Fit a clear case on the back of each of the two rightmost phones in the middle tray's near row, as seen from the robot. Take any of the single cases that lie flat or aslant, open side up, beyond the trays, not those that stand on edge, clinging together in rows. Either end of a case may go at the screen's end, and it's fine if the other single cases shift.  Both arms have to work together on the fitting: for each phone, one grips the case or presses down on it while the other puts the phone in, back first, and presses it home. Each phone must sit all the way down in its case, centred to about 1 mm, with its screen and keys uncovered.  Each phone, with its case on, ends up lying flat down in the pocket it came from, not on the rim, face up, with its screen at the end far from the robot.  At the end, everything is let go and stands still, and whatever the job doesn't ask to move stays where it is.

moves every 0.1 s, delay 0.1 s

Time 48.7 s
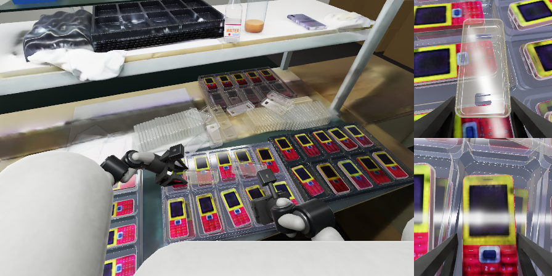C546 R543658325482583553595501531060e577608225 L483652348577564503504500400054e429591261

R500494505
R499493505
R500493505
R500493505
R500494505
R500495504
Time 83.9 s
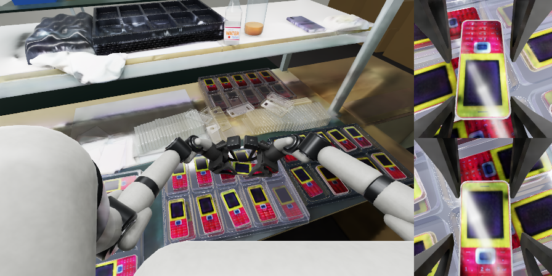C546 R538654360444582506512501599068e597583277 L527655361576564490486501401054e456593286

R499502499
R499503499
R499503499
R499502499
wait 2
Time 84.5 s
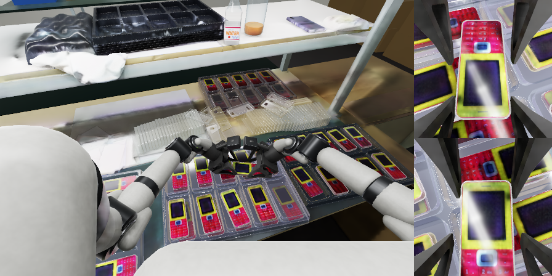C546 R538655360444582506512501599068e597584277 L527655361576564490486501401054e456593286

hold
R499499500501500500494 L500499500500500500520
R500499500500500500494 L500499500500500500520
R500499499500500500488 L500500500500500500514
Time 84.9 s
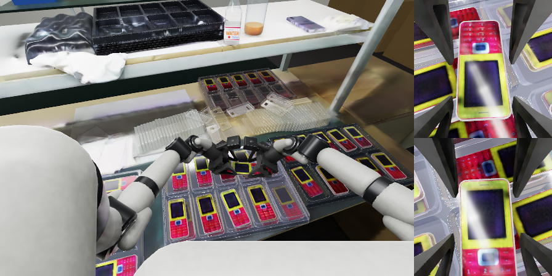C546 R538655360444582507513500599064e597584277 L527655361576564490486501401065e456593286

R500499499500500500488
R500499499500500500488
R499499500500500500488
R499499500500500500494
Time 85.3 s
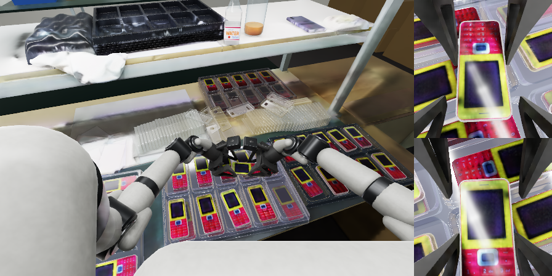C546 R538655360444582507513500599054e597584277 L527655361576564490486500401073e456593286

R500499500500500500494
R508489498500501500494
R515479497500502500504
R520483494500510500500
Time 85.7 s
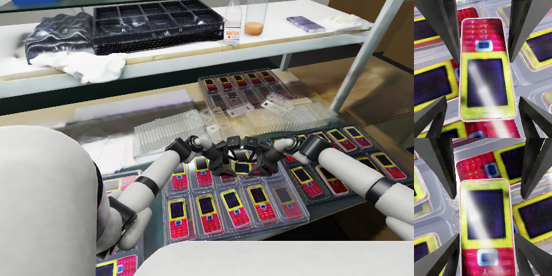C546 R538653359443582507513501599054e599583275 L527655361576564490486500401073e456593286

R522492491500518499500
R518502484499520499500 L491491501
R516504482499520500500 L481482503
R517502486500520500500 L476476503
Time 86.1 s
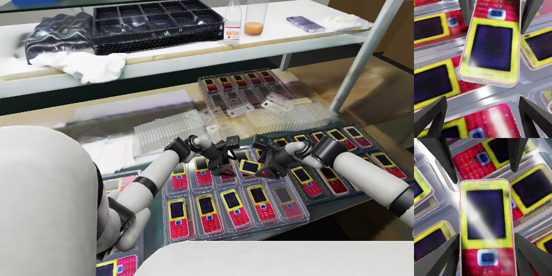C546 R545649355446582520535500594054e605582267 L526653361576564490486501401073e455593285

R517501487500520500500 L476476503
R515502485499520500500 L477476504
R515503484499520500500 L478476504
R514502484500519500500 L483481502
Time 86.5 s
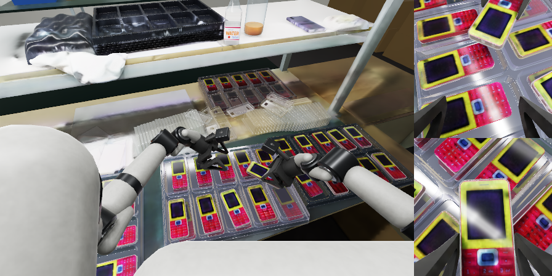C546 R551649350454582535561500579054e606586257 L517645362576564490486501401073e448591283

R514502484500519500500 L486485502
R513502484499520500500 L494491500
R511502485499520501500 L498495500
R511501485500520501500 L501496500
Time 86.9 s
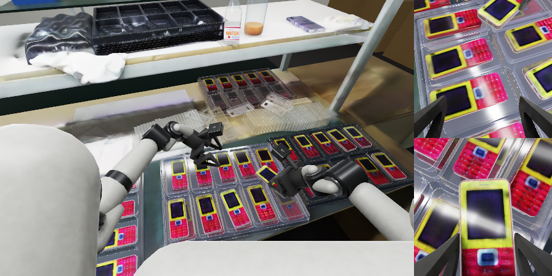C546 R557649344467582546580499560054e603593246 L512641363576565490486501401073e444590283

R512501485500520501500e480517475 L501495500
R512501485500520501500e477516476 L501495500
R514500486500520500500 L501495500
R511506488500518501500 L500497500
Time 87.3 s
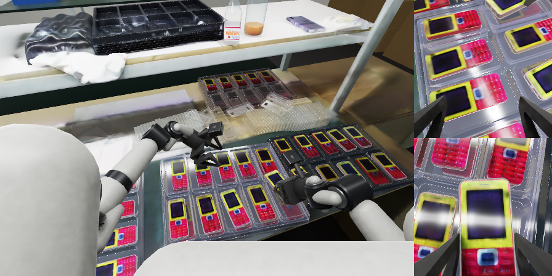C546 R562650338481582554594499535054e594601236 L513641363576564490486500401073e444590283

R507512490500514501500
R507511493499509500500
R506509498500504500500
R504509501e491503497
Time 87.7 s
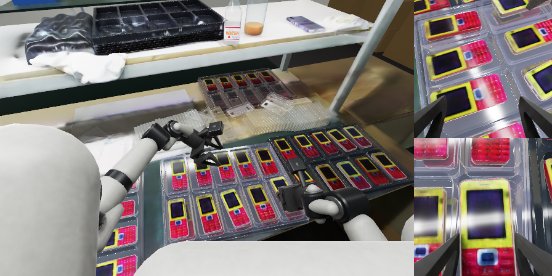C546 R564653334488582556598500520054e586605230 L513641363576564490486500401073e444589283

R503510500e491503497
R499509499
R498505500 Le498495502
R499506500 Le497495502
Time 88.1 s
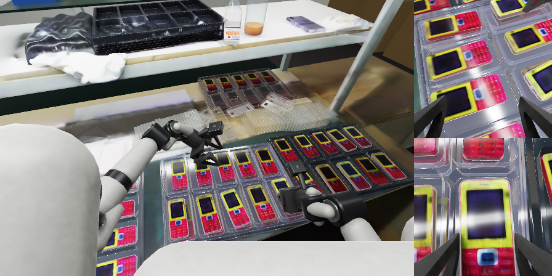C546 R566656335490582557598499519054e584606229 L513640363576564490486500401073e444589283

R499507500
R499509499 L501503499
R499506499 L501502499
R499503499
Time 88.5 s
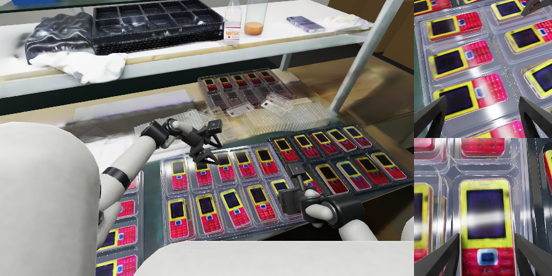C546 R565658335490582557598499518054e584606229 L512639363576564490486500401073e443588283

hold
hold
hold
hold
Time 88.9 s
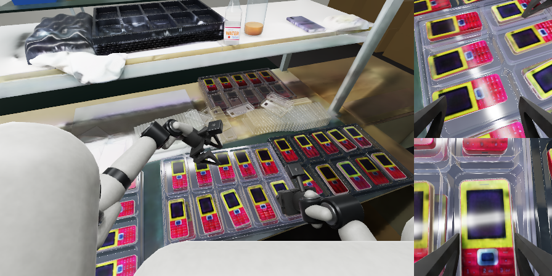C546 R565659334490582556598499519054e584606229 L512640363576564490486500401073e444588283

hold
hold
R500499500499500500514
R500499500499500500509
R500499501500500500505
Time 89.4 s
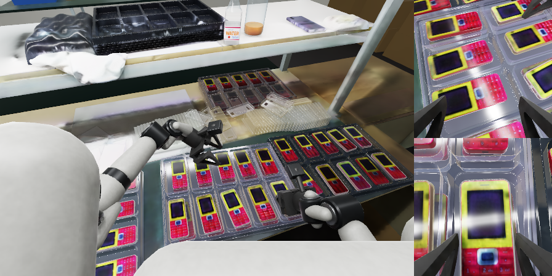C546 R565659334489582556598500519061e584606229 L512640363576564490486500401073e443588283

hold
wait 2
R500485502
R499471503
R498462512503501500500
